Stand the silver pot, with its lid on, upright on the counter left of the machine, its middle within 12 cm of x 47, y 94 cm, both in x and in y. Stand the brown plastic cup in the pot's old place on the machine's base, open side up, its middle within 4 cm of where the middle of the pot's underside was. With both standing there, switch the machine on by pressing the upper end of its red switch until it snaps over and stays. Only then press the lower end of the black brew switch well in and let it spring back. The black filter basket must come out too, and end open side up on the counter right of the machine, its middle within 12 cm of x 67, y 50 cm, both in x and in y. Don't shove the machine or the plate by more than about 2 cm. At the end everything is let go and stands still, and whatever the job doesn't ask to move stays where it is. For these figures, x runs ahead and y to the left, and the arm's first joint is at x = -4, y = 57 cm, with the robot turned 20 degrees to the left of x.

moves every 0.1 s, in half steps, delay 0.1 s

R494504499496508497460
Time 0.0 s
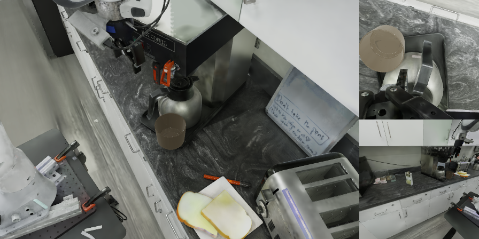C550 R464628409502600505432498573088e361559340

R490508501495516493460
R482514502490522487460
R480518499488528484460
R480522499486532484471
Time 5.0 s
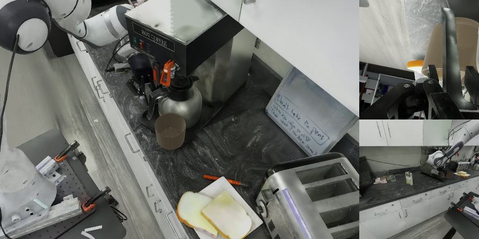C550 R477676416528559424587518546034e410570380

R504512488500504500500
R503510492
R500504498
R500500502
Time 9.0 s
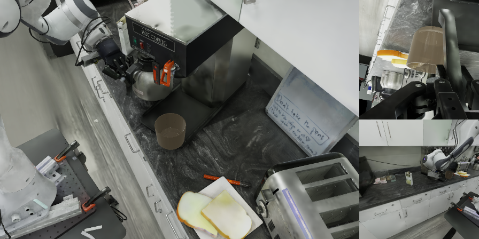C550 R457670436557556439565514574017e395564381

R518514563502482502490
R510512546500486500490
R501516524500492500490
R500524516500496500490
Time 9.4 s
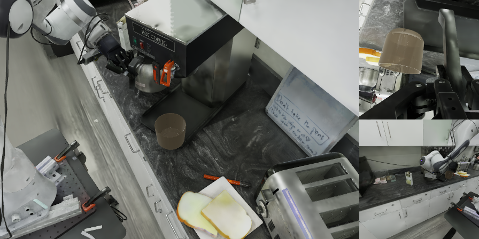C550 R459672447563556447556514581017e399567385

R504532515
R506526515500496500490
R503514510
R499510506
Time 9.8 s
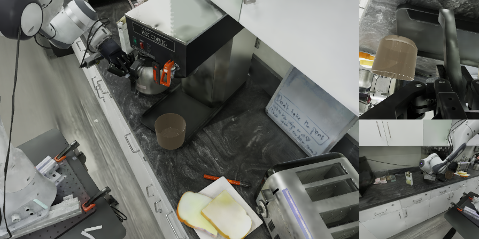C550 R460677449565556448554515583017e402569388

R500512502
R500518502
R502518502
R500516502
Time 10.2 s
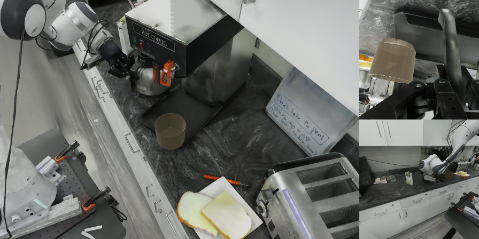C550 R460679450565555448554515583017e402570389

R500508502
R500504502
hold
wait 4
R500502502500500500517
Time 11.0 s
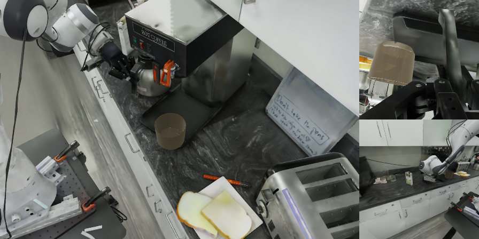C550 R460681450565555448554514583017e403571390

R500502502500500500517
R498502502500500500517
R496502499500500502516
R481490510500500502506
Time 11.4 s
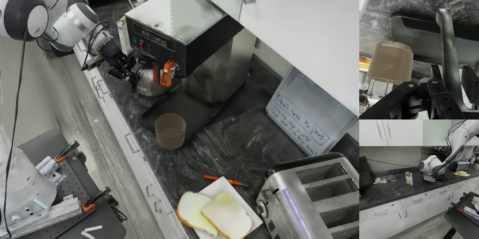C550 R460681450565555448554514583031e403571390

R467476522
R453462532
R449460532
R456472510500500500500
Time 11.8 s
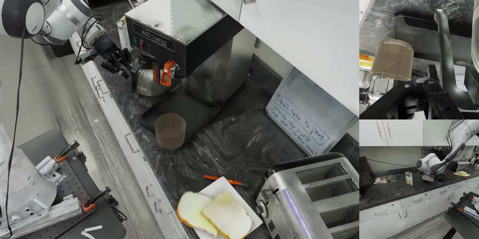C550 R453675455565556449554513583034e400570390

R459482493502500498500
R465498461505498495500
R467508447507498493500
R483512429509498493500
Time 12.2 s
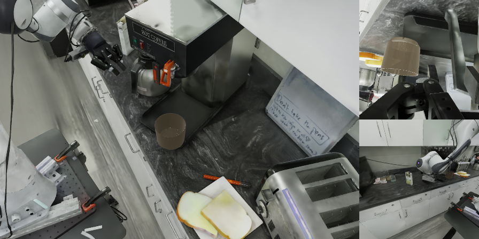C550 R445672453567555450554510584034e394567387

R497508427509498493500
R505506428507498495500
R515506433
R528502439504500499500
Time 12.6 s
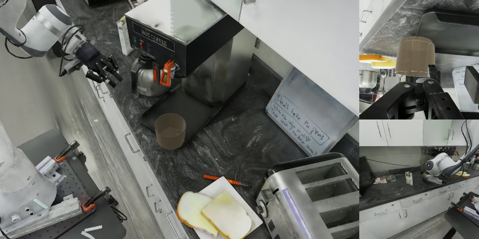C550 R445673438571553454553503585034e384561377

R540500439
R525502461
R525502463
R538498459502502500500
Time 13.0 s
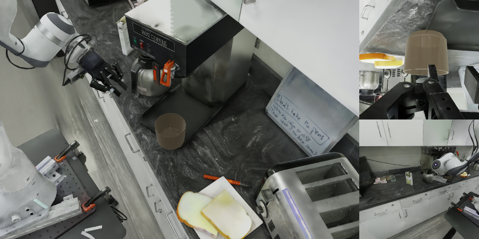C550 R451673428571554454553501585034e377559370

R552498442
R531500464
R527500467
R536498458504500501500
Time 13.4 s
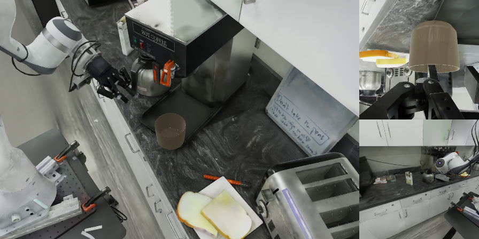C550 R459672419571554454554500584034e374558366

R550498442
R531500462
R525500465504498503500
R534500456508500503500
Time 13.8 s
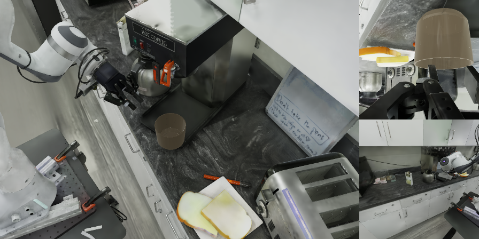C550 R466672410570555455555498584034e371557363

R547498438510500503500
R527502463
R520502472504498503500
R520500470506498503500
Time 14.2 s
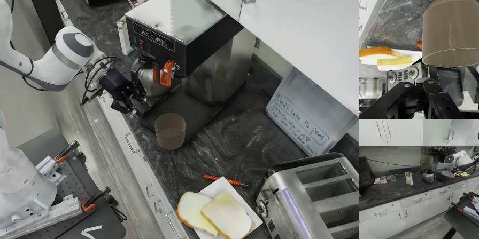C550 R473671401569558458555495583034e368557359

R525500461508498503500
R518500470506498503500
R513502479
R510502487502500500500
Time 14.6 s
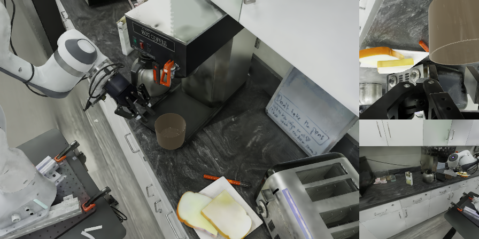C550 R477671396569561460555493583034e366557357

R508502487504500501500
R506502489
R506500485504498503500
R506502487
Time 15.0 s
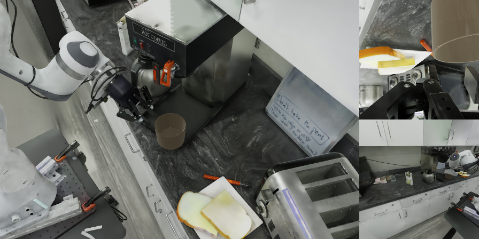C550 R480671393568562461555491583034e366557356

R506500487504500503500
R506502489
R503502494
hold
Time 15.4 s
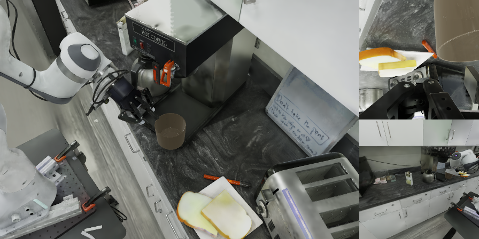C550 R481671390568563463555490583034e365557356

hold
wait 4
R511512491
R522524485
R531538482502498500500
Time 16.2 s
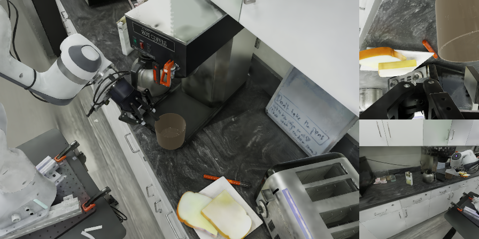C550 R482673389568563463555490583034e367557356

R530536488
R519522492
R515518494
R513518496
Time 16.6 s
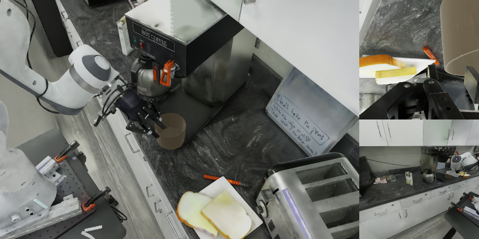C550 R486679386568564464554490584034e375557359

R513522494
R510518497
R506508499
R506508497
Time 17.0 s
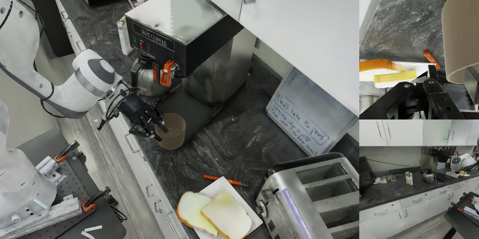C550 R488682385568564464554490584034e379557360

R508510497
R510514497
R508516497
R506508499
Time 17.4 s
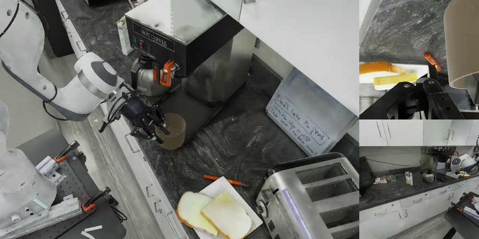C550 R490684384568564464554490584034e382557360

R504504501
hold
hold
hold
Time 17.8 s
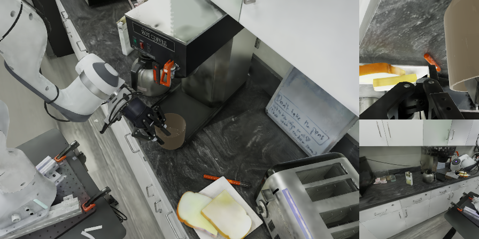C550 R490685384568564464554490584034e383557361

R500500502500500500466
R500500502500500500466
R500500502500500500470
R500500500500500500480
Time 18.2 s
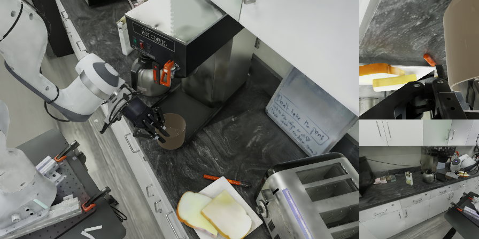C550 R490685384568564464554490584015e383557361

R501490506500502500490
R503480510500502500493
R502474512498500500493
R501478508498500498493
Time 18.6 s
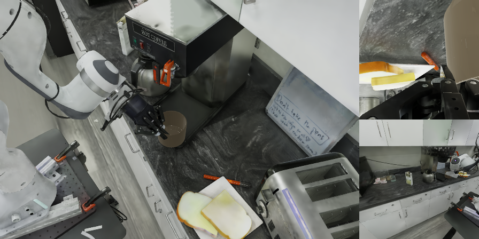C550 R491683386568564464554490583007e382557361

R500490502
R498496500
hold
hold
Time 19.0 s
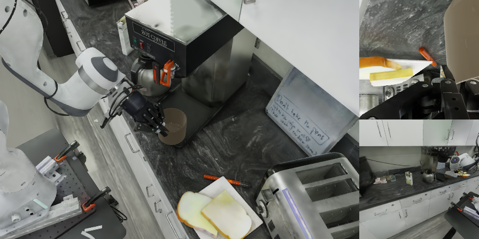C550 R491681387568563463554490583007e381557360

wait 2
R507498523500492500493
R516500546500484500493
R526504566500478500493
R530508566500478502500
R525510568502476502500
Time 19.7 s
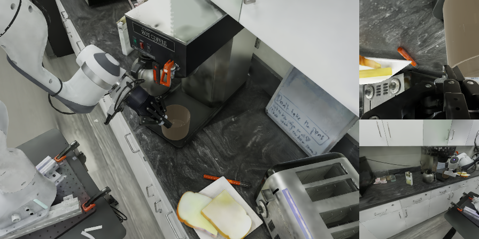C550 R493680394572562469546490588002e383557361

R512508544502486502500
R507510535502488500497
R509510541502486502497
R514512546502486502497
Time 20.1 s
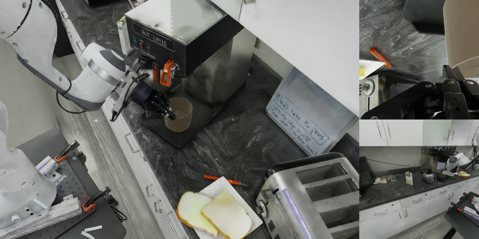C550 R497680404575562478535490593002e388558363

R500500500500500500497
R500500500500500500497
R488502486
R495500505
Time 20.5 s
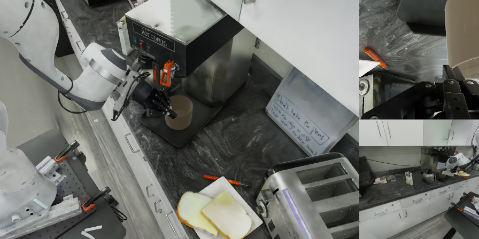C550 R497680406575563480533491594003e388558363

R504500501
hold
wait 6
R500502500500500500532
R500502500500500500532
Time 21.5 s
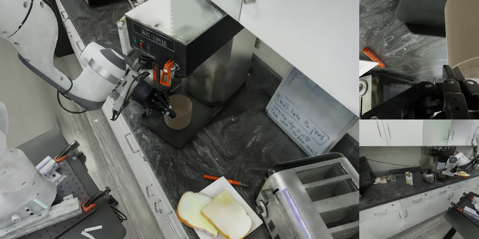C550 R497680406575563480533491594003e388558363

R500502500500500500529
R500502500500500500519
R504508501500500500509
R508514501
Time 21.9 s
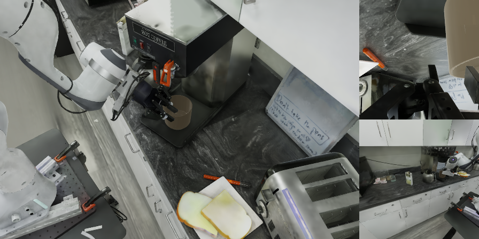C550 R497681406575563480532491594034e389558363

R510516501
R508510501
R506506501502500500500
R506510501
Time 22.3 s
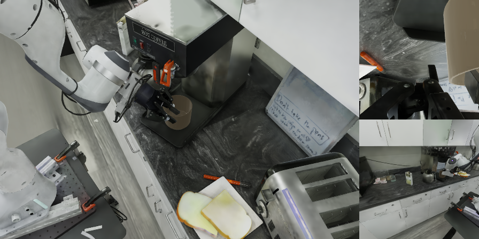C550 R499683406575563480533491594034e392559364

R506514501
R504510503
hold
hold
